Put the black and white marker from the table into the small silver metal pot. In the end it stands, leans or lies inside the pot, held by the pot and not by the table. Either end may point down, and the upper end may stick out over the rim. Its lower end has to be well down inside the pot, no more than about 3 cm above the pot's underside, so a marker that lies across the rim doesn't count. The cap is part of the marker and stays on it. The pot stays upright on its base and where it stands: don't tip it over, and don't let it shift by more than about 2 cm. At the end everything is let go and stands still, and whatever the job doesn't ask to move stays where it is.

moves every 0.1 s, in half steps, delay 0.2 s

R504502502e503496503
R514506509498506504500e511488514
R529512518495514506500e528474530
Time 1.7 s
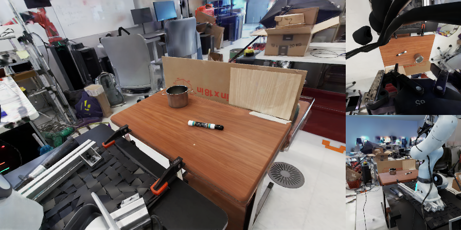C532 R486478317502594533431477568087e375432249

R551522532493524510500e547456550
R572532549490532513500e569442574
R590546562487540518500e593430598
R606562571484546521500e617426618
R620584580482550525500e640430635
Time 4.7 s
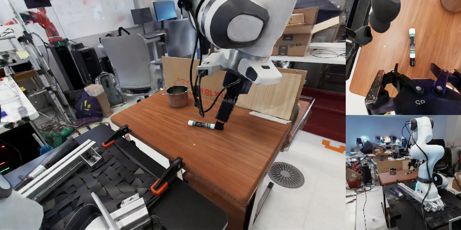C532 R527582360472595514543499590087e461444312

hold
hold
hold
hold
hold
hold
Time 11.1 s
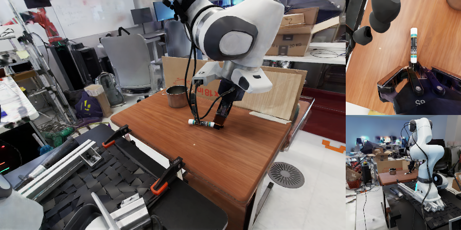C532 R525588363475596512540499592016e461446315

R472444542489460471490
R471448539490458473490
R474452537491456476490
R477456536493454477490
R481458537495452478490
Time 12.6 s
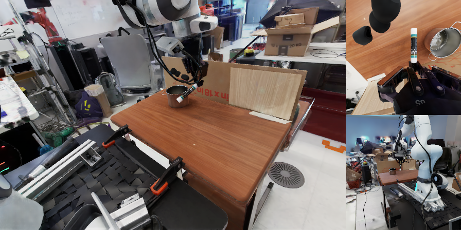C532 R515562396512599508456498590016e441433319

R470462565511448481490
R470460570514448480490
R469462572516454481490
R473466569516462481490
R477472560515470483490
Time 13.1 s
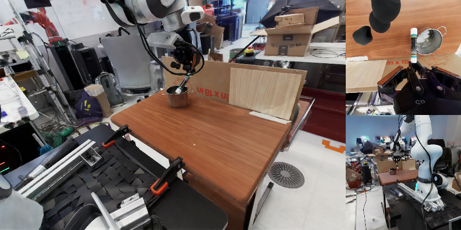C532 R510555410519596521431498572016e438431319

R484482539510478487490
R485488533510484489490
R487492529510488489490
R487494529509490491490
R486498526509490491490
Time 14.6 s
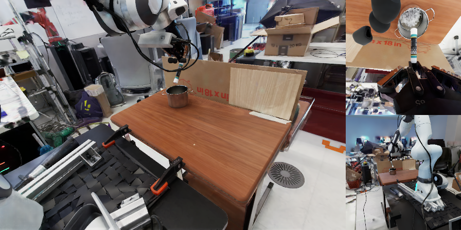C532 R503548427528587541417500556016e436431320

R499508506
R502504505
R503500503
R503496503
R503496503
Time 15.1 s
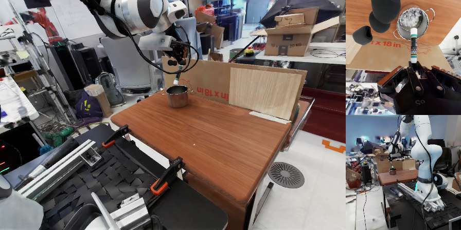C532 R503549427528587541417500556016e437432321

R503496503
R503498503
hold
hold
hold
hold
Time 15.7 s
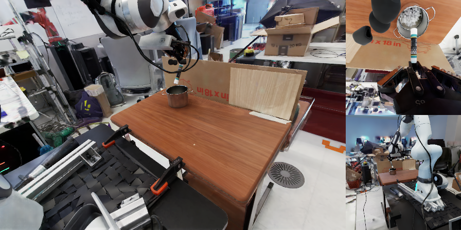C532 R503549428528586542417500556016e437432322

R496530494
R492558490
R489576486
R487580485
R485572484
R487556485
R490534489
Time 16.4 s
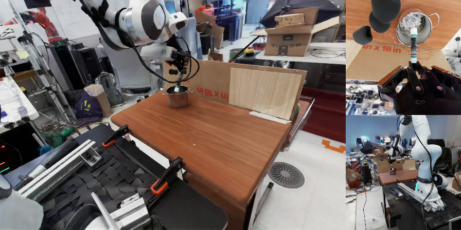C532 R503559427528587541417500556016e438435326

R490524489
R492518490
R492516488
R491516487
R491518487
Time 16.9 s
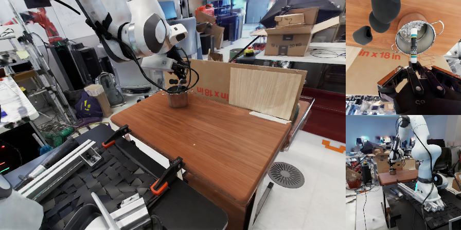C532 R502566426528587541417500556016e439439330

R491518487
R491516487
R491512487
R492506490
R492502490
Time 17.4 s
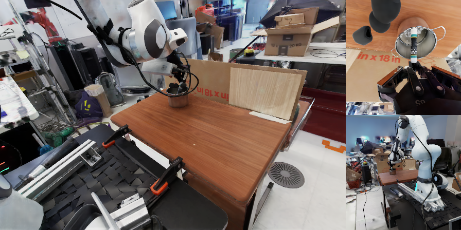C532 R501570425528587541417500556016e440440332

R493498490
R493498490
R493498490
R494498489
R495496491
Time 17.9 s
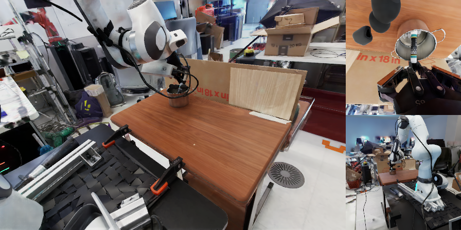C532 R501571425528587541417500556016e440441332

R496496494
R496496494
R496496494
R496496494
R498496495
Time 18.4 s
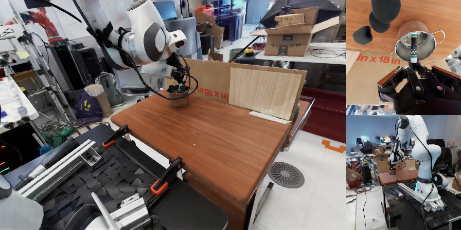C532 R501571425528586542417500556016e440441332

R499496497
R500496500
R502496501
hold
hold
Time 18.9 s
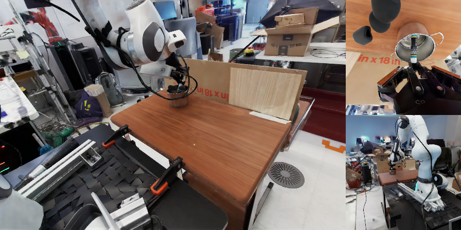C532 R500570424528587542417500556016e439440332

hold
hold
hold
R502502501497498501540
R502500501497498501540
R502500501497498501540
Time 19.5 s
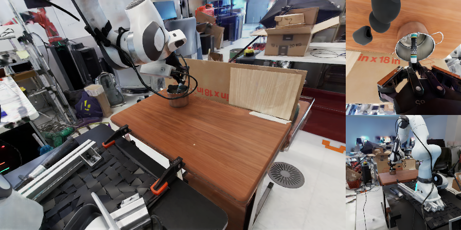C532 R500570424528586542417500556017e439440331

R501498503500498500540
R495478496500498500540
R492458490500498500540
R488424483500498500531
R483398475498498499521
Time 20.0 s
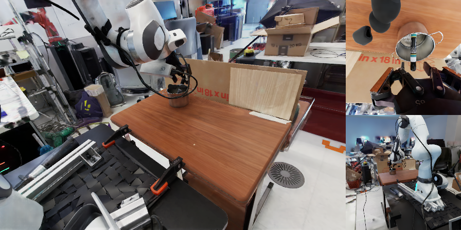C532 R500569424528587542417499556061e439439330

R482384472498498499512
R482382472
R483418475
R488456479
R488490483
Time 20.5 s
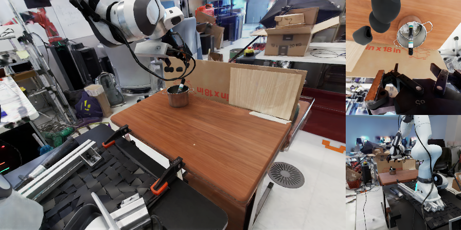C532 R500551423528586542417500556087e435431320

R491508491
R494512495
R495508497
R497506501
hold
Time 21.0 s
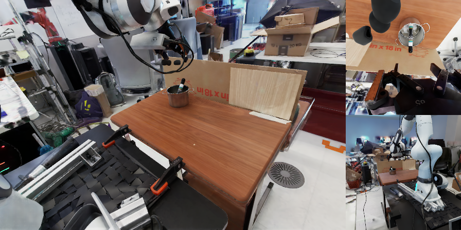C532 R498547420528587541417500556087e432427316

hold
hold
hold
hold
hold
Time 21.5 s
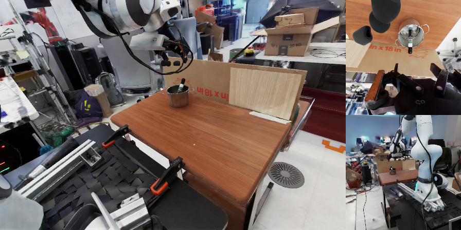C532 R498547420527587541417500556087e432427316

hold
hold
hold
hold
hold
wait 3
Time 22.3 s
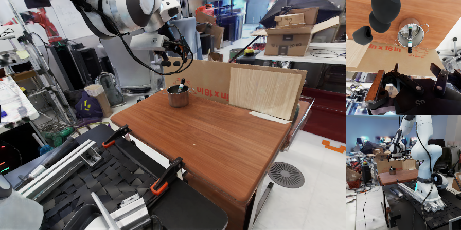C532 R498548420528587541417500556087e433427316

hold
hold
hold
hold
hold
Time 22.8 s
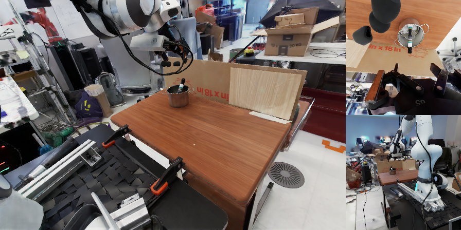C532 R498548420527587541417500556087e433428316

hold
hold
hold
hold
hold
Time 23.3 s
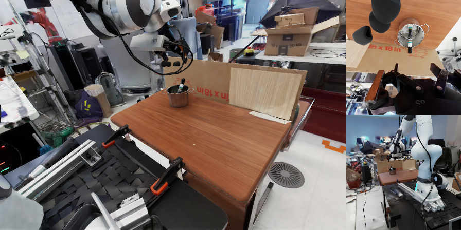C532 R498548420527587541417500556087e433428316

hold
hold
hold
hold
hold
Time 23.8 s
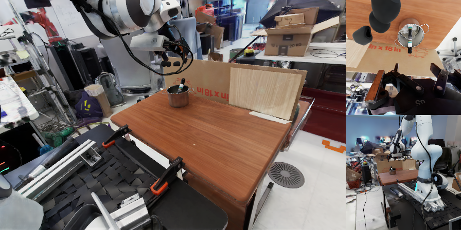C532 R498548420527587541417500556087e433428316

done
